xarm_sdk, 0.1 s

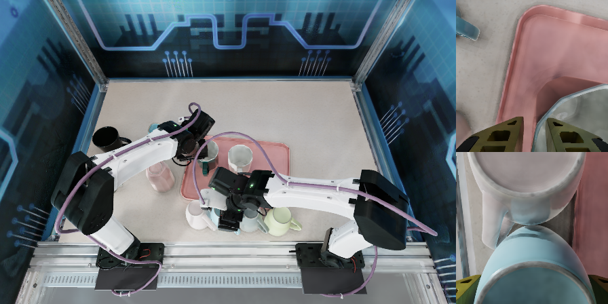R 119 16 77, 3 36 -93, 100 -8 0, 74. L 315 119 100, 38 0 -92, 11 -99 4, 17. Camera -115 0 850, 50 1 -87, 0 -100 -1
right.set_servo_cartesian([118.9, 16.3, 76.5, 179.9, -21.0, 85.4])
right.set_gripper_position(673)
left.set_servo_cartesian([315.0, 119.1, 99.6, 177.5, -22.4, 7.1])
left.set_gripper_position(152)

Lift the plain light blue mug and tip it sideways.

right.set_servo_cartesian([119.9, 19.5, 73.3, 180.0, -21.8, 84.4])
right.set_gripper_position(480)
left.set_servo_cartesian([312.0, 123.8, 91.6, 178.8, -21.6, 7.1])
left.set_gripper_position(363)
